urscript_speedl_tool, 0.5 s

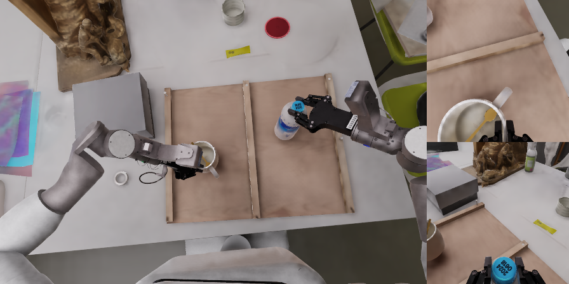R 145 615 246, -78 37 51, 55 0 83, 29. L -110 738 118, 60 79 -13, -21 0 -98, 6. Camera 851, -9 96 25, 100 9 0

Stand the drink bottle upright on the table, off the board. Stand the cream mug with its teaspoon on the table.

speedl(in_tool([0.037, 0.154, -0.019, -0.18, 0.00, 0.06]), a=5) # right
rq_move(198) # right
speedl(in_tool([-0.112, 0.059, -0.156, 0.21, 0.00, -0.28]), a=5) # left
rq_move(255) # left
